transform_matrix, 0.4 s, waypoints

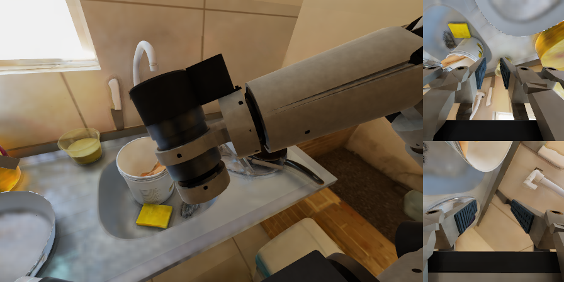R 535 -127 188, 86 -19 -47, 50 45 74, 56. L 512 237 219, 45 -29 -85, 47 88 -5, 23. Base. Head -24 39. Camera 159 -19 484, 69 -35 -63, -39 -92 8
right matrix: -0.070 0.499 0.864 0.535 0.873 0.450 -0.189 -0.127 -0.483 0.740 -0.467 0.188; gripper: 0.056
left matrix: -0.760 0.474 0.445 0.512 0.381 0.879 -0.286 0.237 -0.527 -0.047 -0.849 0.219; gripper: 0.023
base: 0.000 0.000 0.000
head: -0.419 0.681

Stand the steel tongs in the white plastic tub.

right matrix: 0.205 0.579 0.789 0.517 0.970 -0.014 -0.242 -0.176 -0.129 0.815 -0.564 0.183
left matrix: -0.759 0.474 0.446 0.512 0.381 0.879 -0.286 0.237 -0.527 -0.047 -0.848 0.219
